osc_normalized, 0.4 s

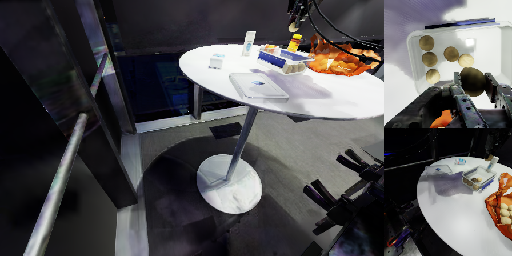R 697 -235 173, 0 4 -100, 95 -30 -1, 35. Camera 300 522 226, 63 -44 -64, -54 -84 4

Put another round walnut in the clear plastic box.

[0.019, 0.032, -0.296, -0.019, 0.003, 0.060, 1.00]
